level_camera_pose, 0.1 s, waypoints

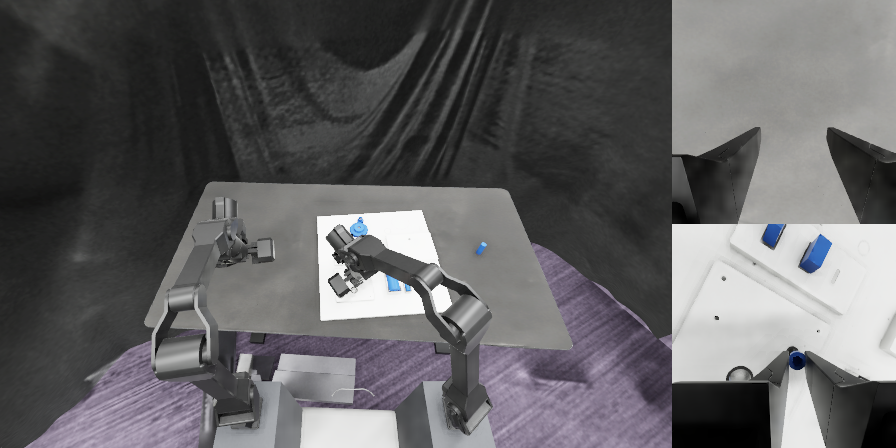R 62 797 437, 9 94 33, 83 -26 50, 9. L -272 725 450, -4 94 33, 99 0 12, 50. Camera 844, -2 78 62, 100 2 0
R515699359509594533583474550009 L432681363496594533599500512050

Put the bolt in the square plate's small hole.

R515699359509594533583475549002 L432681362496594533599500511050
